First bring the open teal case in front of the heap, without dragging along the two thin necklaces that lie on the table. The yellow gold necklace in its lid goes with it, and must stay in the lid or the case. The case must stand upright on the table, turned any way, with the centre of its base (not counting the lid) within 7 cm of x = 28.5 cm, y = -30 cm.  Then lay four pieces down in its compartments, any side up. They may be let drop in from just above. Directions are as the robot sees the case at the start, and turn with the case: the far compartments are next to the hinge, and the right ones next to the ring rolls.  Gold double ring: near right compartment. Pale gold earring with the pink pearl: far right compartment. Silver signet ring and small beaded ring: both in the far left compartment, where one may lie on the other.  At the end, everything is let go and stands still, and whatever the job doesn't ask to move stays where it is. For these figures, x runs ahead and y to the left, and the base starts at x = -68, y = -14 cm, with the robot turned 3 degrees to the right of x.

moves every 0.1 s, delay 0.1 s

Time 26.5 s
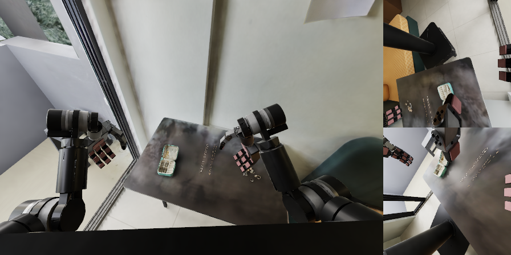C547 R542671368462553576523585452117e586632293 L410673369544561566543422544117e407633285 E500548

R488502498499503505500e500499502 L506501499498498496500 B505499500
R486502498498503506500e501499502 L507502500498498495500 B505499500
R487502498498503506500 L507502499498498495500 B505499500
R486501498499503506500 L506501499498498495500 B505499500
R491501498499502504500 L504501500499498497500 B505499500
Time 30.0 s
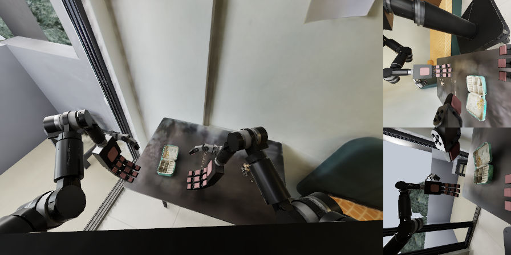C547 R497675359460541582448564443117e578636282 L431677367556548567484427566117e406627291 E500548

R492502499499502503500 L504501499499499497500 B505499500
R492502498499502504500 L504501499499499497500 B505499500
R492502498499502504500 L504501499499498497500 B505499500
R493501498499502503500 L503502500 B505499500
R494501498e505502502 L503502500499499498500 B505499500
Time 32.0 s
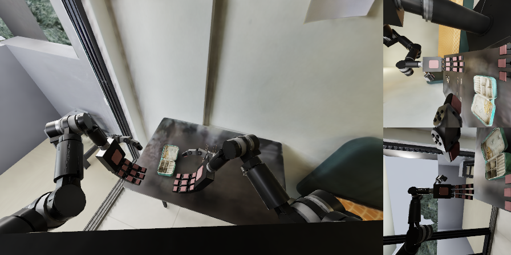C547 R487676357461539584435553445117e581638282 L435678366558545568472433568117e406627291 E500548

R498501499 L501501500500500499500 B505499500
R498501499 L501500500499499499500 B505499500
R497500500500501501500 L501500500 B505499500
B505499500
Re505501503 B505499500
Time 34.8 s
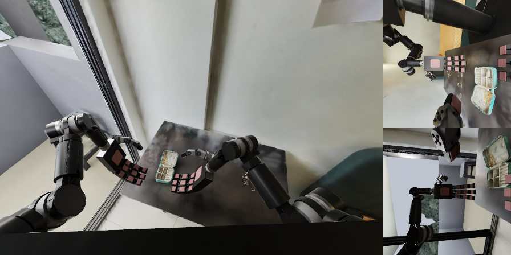C547 R486675354463538584433551447117e582637278 L436678364559545568471434569117e405626289 E500548

B521493505
B522493506
B520494505
B521493505
B521493505
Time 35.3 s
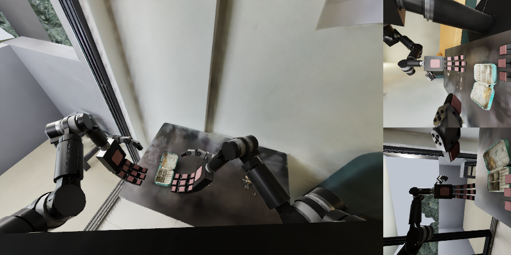C547 R489681358462538584433551446117e585643284 L439683368558545568471434569117e408632293 E500548

B522492506
B519493505
B520493505
B520493506
B522492506
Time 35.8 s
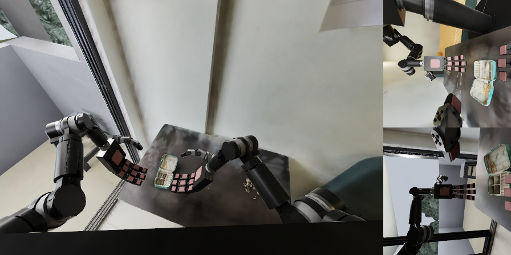C547 R488678358462538584433551446117e584640284 L437681368558545568471434569117e407630292 E500548

B519493505
B520493505
B520493505
B522492506
B519493505
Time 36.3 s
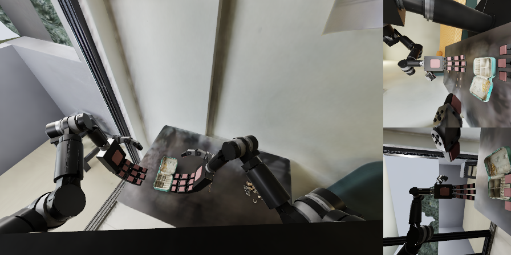C547 R483674358462538584433551446117e579636284 L433677368558545568471434569117e402625293 E500548

B520493505
B520493505
B522492506
B519493505
B516495503
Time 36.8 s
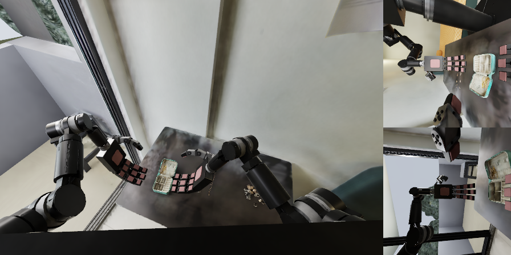C547 R486673354462538584433551447117e582635279 L436676364558545568471434569117e406624289 E500548

B512497502
B509498501
B507499501
B506499501
B506499501
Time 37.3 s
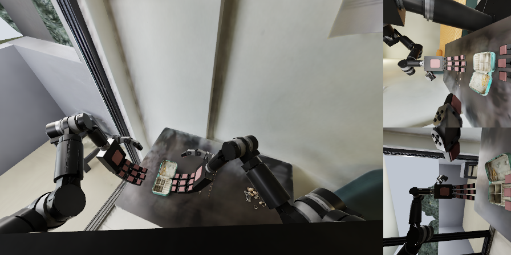C547 R487681354462538584433551446117e583643280 L437684363558545568470434569117e407633288 E500548

B506499501
R500503501 L503504500 B506499500
R499506502 L505506501 B506499500
R498508503499500498500 L507508501500501499500 B506499500
R497510503 L509510502 B506499500
R497508503500501499500 L508508501 B506499500
R498508503500501498500 L508508501 B506499500
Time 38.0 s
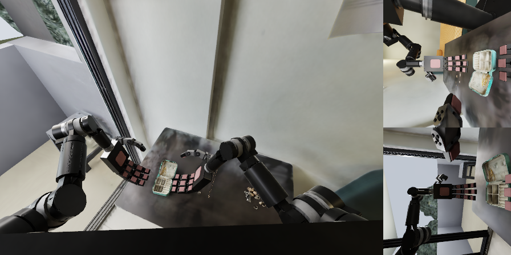C547 R486685355463540584434552446117e582642281 L440688364559544568470434569117e407632288 E500548

R498509503e501496508 L509510502500501500500 B506499500
R498508503499500499500e502496509 L508508501 B506499500
R499508503499500498500 L506507501 B506499500
R498507503 L506508502 B506499500
R498507503500501498500 L507507502 B506499500
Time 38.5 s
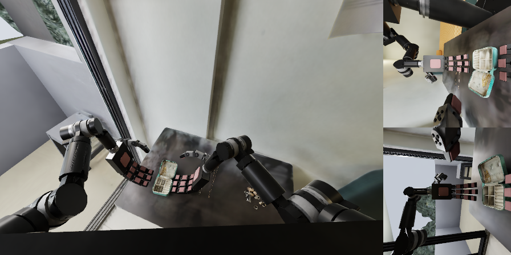C547 R485689357465541584435554446117e581640284 L444692365559544567471434569117e408632289 E500548

R498505502 L506505501500501500500 B506499500
R498504501 L505505501 B506499500
R498505502 L504505501 B506499500
R498505502500500499500 L504505500 B506499501
R498504501e502497507 L504505500 B506498500
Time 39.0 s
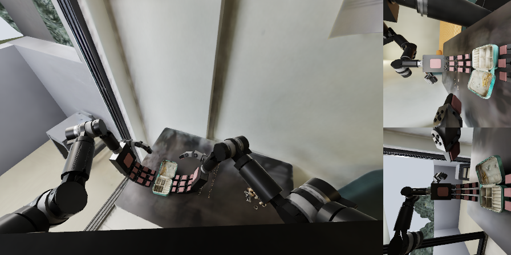C547 R484692358466542584435555447117e580639284 L447695366560544567471434569117e408631289 E500548

R499504501e503497507 L504504501 B506498500
R500503502 L502502501 B506498500
R498502501499500499500 L502502500 B505499500
R497503501 L503503499 B505499500
R497502501 L503503499 B505499500
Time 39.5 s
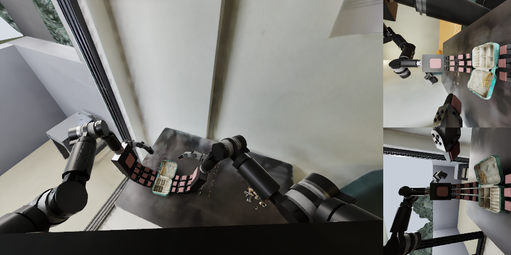C547 R483694359467543584436555446117e580638287 L448696366560544567471434569117e408630290 E500548

R498502500 L503503499 B505499500
R498502500 L503502499 B505499500
R498502500 L502502500e496502500 B505499500
R498501500 L502502500e495502500 B505499500
R498500500 L501501499 B505499500
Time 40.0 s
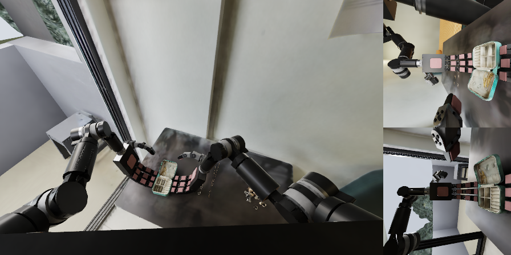C547 R482695359467543584436555446117e579637287 L450697366560544567471434569117e408631290 E500548

R497500501 L502500499 B505499500
R497501501 L502501499 B505499500
R498500500e503499504 L502501499 B505499500
R498500500e503500504 L502501499 B505499500
R498500501 L502500499 B505499500
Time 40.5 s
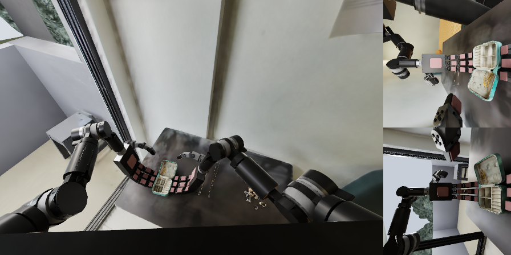C547 R481695359467543584436555446117e578636288 L450698366560544567472434569117e408631289 E500548

R497500501 L503500499 B505499500
R497500500 L503500499 B505499500
R498500500 L502501499 B505499500
R498500500 L502501499 B505499500
R497499500 L503500499 B505499500
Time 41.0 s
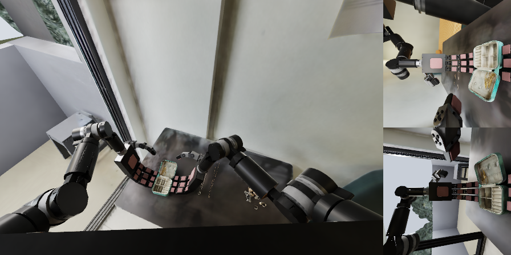C547 R480695359467543584436555446117e578635289 L451697366560544567472434569117e409631289 E500548

R498499500 L502500499 B505499500
B505499500
B505499500
B505499500
B505499500
B505499500
R499498500 L501499500 B505499500
R499496500 L500497500 B505499500
R499495500 L500495500 B505499500
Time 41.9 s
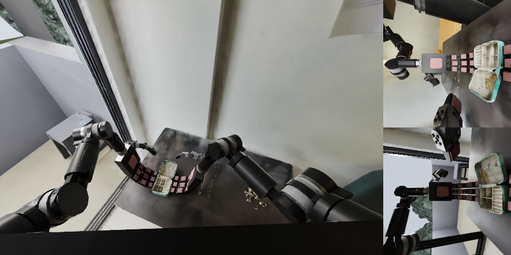C547 R480695359467543584437556446117e577635289 L452697366560544567472434569117e409631289 E500548

R500491500 L501492500 B505499500
R500489500 L501489500 B505499500
R499486501 L501487500 B505499500
R499484501 L501485500 B505499500
R499485501 L501485500 B505499500
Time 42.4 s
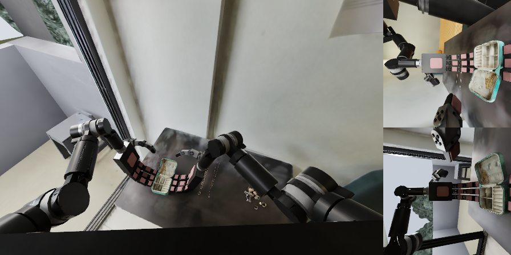C547 R480689359467544584437555446117e578635290 L452692366560544567471434569117e410631289 E500548

R499486500 L501487500 B505499500
R499490500 L500491500 B505499500
R499493500 L500494500 B505499500
R500497500 L501497500 B505499500
Le495502500 B505499500
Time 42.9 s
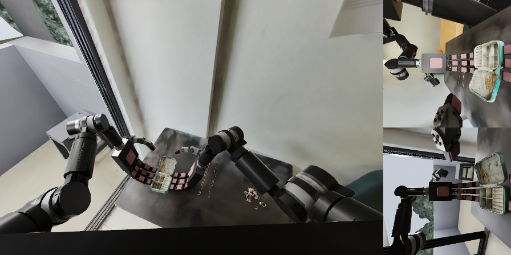C547 R480684359467543584436555446117e578634291 L452687366560544567471434569117e411630289 E500548

Le495502500 B505499500
B505499500
B505499500
B505499500
R501499499 L502500497 B505499500
R503499497 L504500496 B505499500
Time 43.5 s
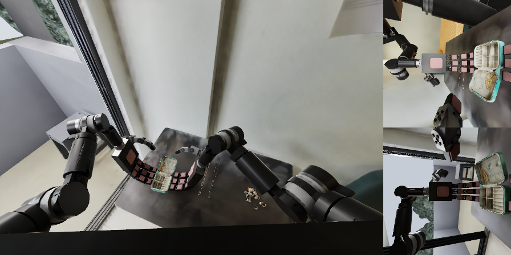C547 R480684359467543584436556446117e578634290 L452686366560544567471434569117e410631289 E500548

R507500495500499500500 L508501493500499499500 B505499500
R509500494500498500500 L510501491500498499500 B505499500
R506500496 L508501492 B505499500
R506500495500498499500 L508500492500499500500 B505499500
R509500493 L510500491500498500500 B505499500
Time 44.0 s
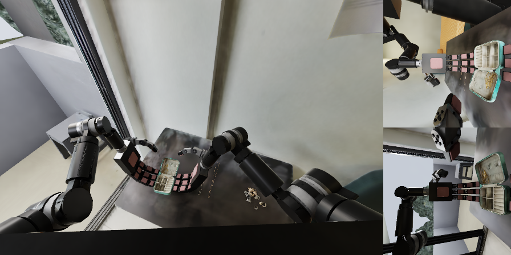C547 R484684357465544583438556445117e582637289 L456686362558544568469434568117e413633286 E500548

R507500496500498500500 L508501493 B505499500
R507500496 L508501493500499500500e500507493 B505498500
R509500494500498500500 L510500491500498500500e500508491 B505498500
R506500495 L507501492 B505499500
R507500495500499499500 L508501492500499500500 B505499500
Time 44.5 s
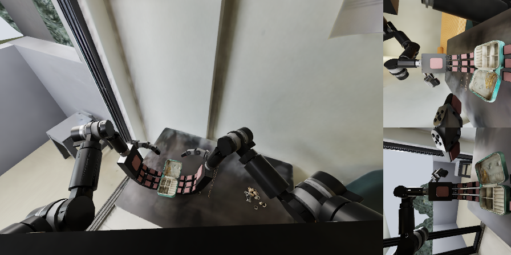C547 R488684354463544582440556443117e586639289 L460686359556544570467434567117e416636281 E500548

R509500494500498499500 L510500491500498500500 B505498500
R507500495 L508501493 B505498500
R507500495500498500500 L508501493500499500500 B505498500
R508500494e512503502 L510500491500498500500e499507491 B505498500
R507501496e510502502 L508500493e496507494 B505498500
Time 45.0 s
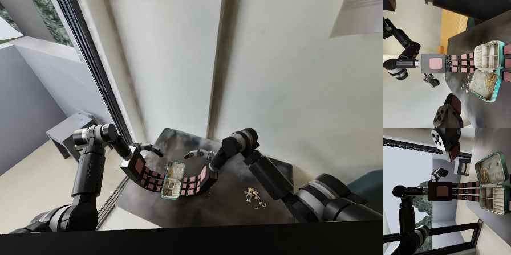C547 R492684352461544581443557441117e590641288 L465686355554544572465434566117e419638277 E500548

R507500495500498499500 L507501493500499500500 B505498500
R509500493500497499500 L510501491500498500500 B505498500
R507500495 L508501492 B505498500
R507500495500499500500 L508500492500499500500 B505498500
R508500494500498499500 L509500491500498500500e497507493 B505498500
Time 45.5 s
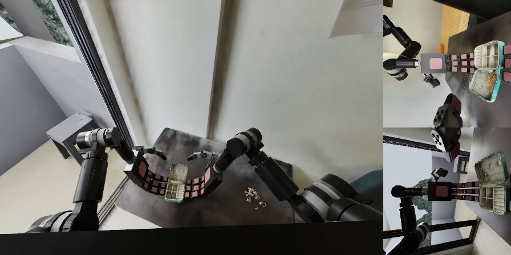C547 R496684349458545579445557439117e594642288 L469686351552544574463433565117e420640273 E500548

R506500495 L508501493e494506496 B505498500
R506500495500498500500 L507501493500499500500 B505498500
R509500494 L509500491500498500500 B505498500
R507500495 L508500492 B505498500
R507500495500498500500 L508501493500499500500 B505498500
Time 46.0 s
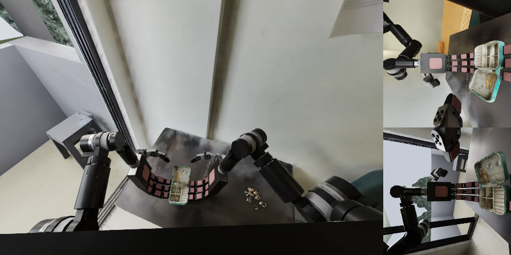C547 R501684346457545578448558437117e598644287 L474686348549544575461433564117e420643269 E500548

R509500494500497499500 L510501491500498500500e496506494 B505498500
R506500495 L508500492e493506497 B505498500
R506500495 L506501493500499500500 B505498500
R509500493500498500500 L509501491 B505498500
R507501495 L508501492500499500500 B505498500
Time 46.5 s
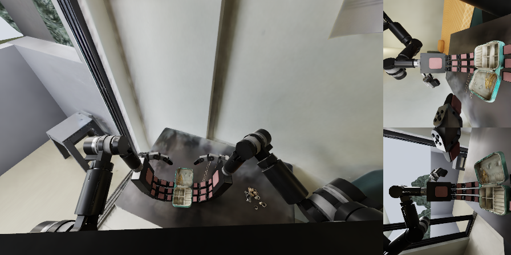C547 R505684343455546577450558436117e602645286 L478686344547544577459433562117e420645266 E500548

R506501496500499499500 L508501493500498500500 B505498500
R508501493500498499500 L510501491e496505495 B505498500
R507501495 L508501493500499500500e492505499 B505498500
R507501495500498500500 L507502493500499500500 B505498500
R508501493 L509502491500498500500 B505498500
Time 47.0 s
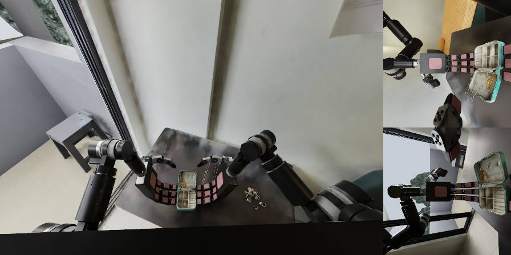C547 R509684341453546575453559434117e605646285 L482687340544544578457434561117e420646263 E500548

R506502495 L508501493 B505498500
R506502495500498500500 L508501493500499500500e496503497 B505498500
R508501493500497499500 L510501491500498500500e495504496 B505498500
R507501495 L507502492 B505498500
R507501495 L507502493500499500500 B505498500
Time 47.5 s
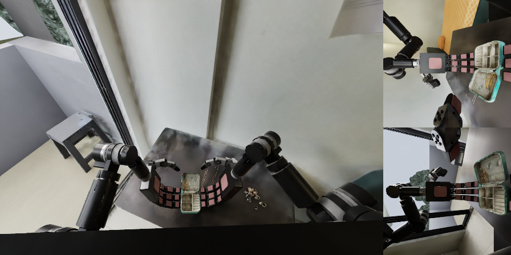C547 R513685338451546573456559433117e609647284 L487687337541544580455433560117e421647260 E500548

R508502493500498500500 L510502491 B505498500
R506502495 L508501493500499499500 B505498500
R507501495500499499500 L508501493500498499500e495504498 B505498500
R508501493500498499500 L510502491e495504498 B505498500
R506501495 L507502493500500501500 B505498500
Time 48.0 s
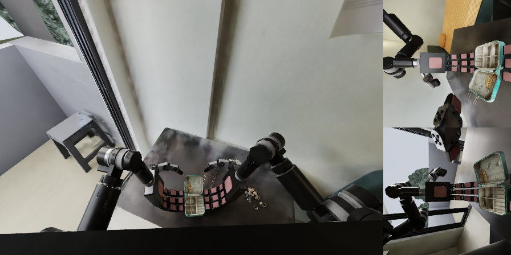C547 R517686335449547572458560432117e613648283 L491688333539544581453434558117e421648257 E500548

R507502495500498500500 L508501493500498500500 B505498500
R508502493 L510502491 B505498500
R506502495 L508502492e495503500 B505498500
R507502495500498500500 L508501493500499500500e494503501 B505498500
R508501493500497499500 L509502492500498500500 B505498500
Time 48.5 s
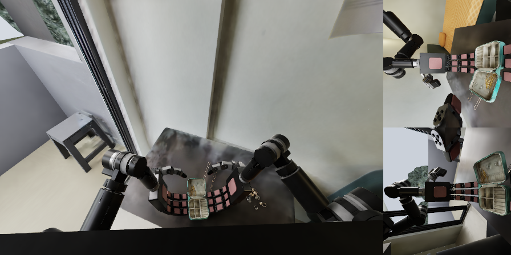C547 R521686332447547570461560430117e616649281 L495689330537544582452434557117e422649255 E500548

R506501495 L508501493 B505498500
R506501495 L508501492500499500500 B505498500
R509502493500498500500 L510502491500498500500e498502498 B505498500
R507502494 L508502492e495503502 B505498500
R506501495500499500500 L507501493500500500500 B505498500
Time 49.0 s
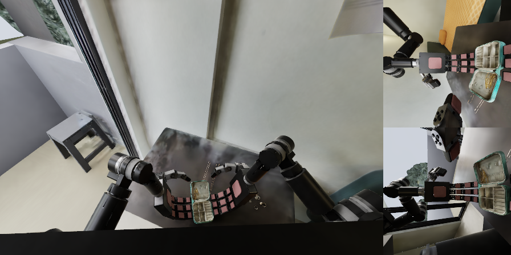C547 R525687329445548569464560429117e620649280 L500690326534544583449434555117e422650253 E500548

R508502493500498499500 L509502492500498500500 B505498500
R506502495 L508502493 B505498500
R506501495500498500500 L508501492e498502500 B505498500
R508502493 L510501491500499500500e498502501 B505498500
R506502495 L507501494 B505498500
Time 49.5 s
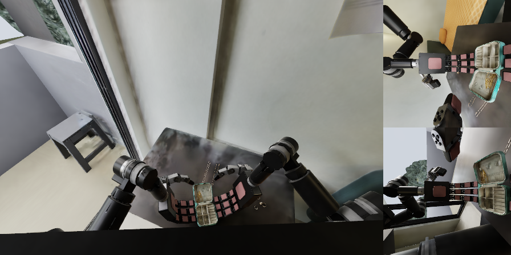C547 R529688326443548567467561428117e623650278 L504690322531544584448434554117e423650252 E500548

R506501494500498499500 L508502493500499500500 B505498500
R508501493 L510502491500498500500 B505498500
R507501495 L508501492e498501501 B505498500
R507502494500498500500 L508501492500498500500e496502503 B505498500
R508502493 L509502492 B505498500
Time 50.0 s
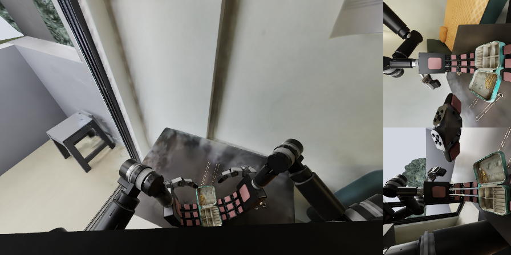C547 R533689323442549565469561427117e627650277 L509691318529544585446434552117e424650251 E500548

R506502495500499499500 L508502493 B505498500
R506501494500498499500 L508502493500499500500 B505498500
R508501493 L510502491500498500500 B505498500
R506502494500498500500 L508501493e498501502 B505498500
R506502494 L508501493500498500500e497501504 B505498500
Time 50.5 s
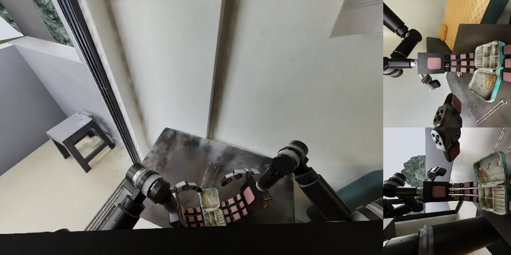C547 R537689320441549564472562426117e631650275 L513692315526544586445434551117e426650249 E500548

R508502494500498500500 L509501492 B505498500
R506501494 L508501493 B505498500
R506501494500499499500 L508502493500499499500 B505498500
R508502493501498499500 L509502491500498499500 B505498500
R506502495 L507501492e500500503 B505498500
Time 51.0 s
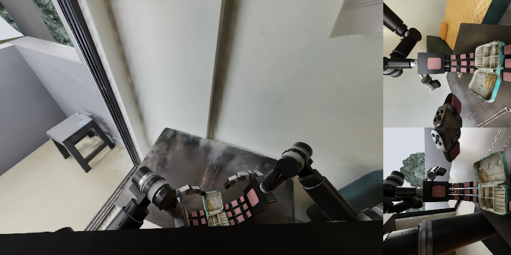C547 R540690317439549562475562426117e634650273 L517693311524544587443434549117e427650249 E500548

R507502494500499500500 L508501492500498500500e499500506 B505498500
R508502492500498500500 L510502492 B505498500
R506501494 L508501493 B505498500
R506501495500498499500 L508501493500499500500 B505498500
R508502493 L510502491500498500500 B505498500
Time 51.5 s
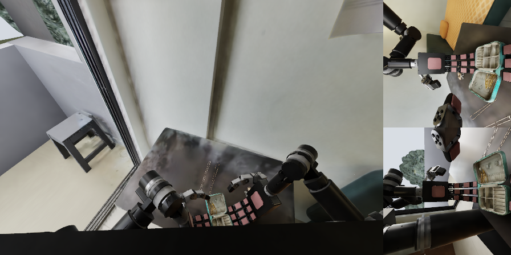C547 R544691314438550560478563425117e638650271 L522693308521544587442434548117e428650249 E500548

R506502494e503502493 L508501493e502499503 B505498500
R505502495500498500500 L507502494500499500500e500499506 B505498500
R506502494 L508503494500499500500 B505498500
R505504496 L506504495 B505498500
R502506498 L502505498 B505498500
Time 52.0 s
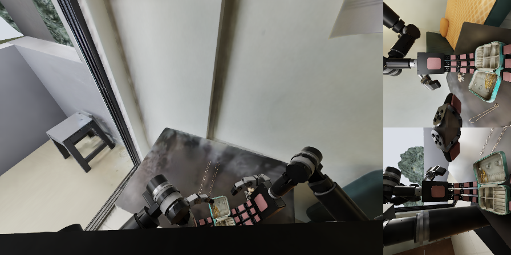C547 R548692312436550559480563425117e641650268 L526695304519544588441434546117e429649248 E500548

R500506499 L500505499 B505498500
R500506499 L500505499e495501507 B505498500
R501504500 L499504499e494502509 B505498501
R502502501 L498502500 B505498500
R504501501 L497501499 B505498500
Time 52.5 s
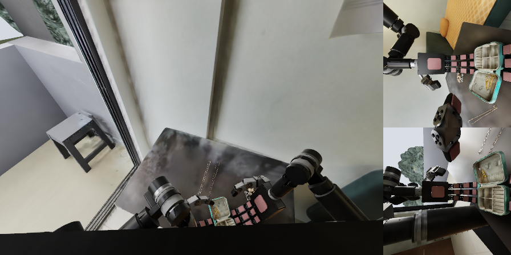C547 R548694311436550559480563425117e641651267 L526697304519544588441434546117e428650250 E500548

R505501501 L496501499 B505498500
R505500501 L495500499 B505498500
R504499501 L495500498e493502506 B505498500
R504497501 L496497498e493502508 B505498500
R505494501 L495494500 B505498500
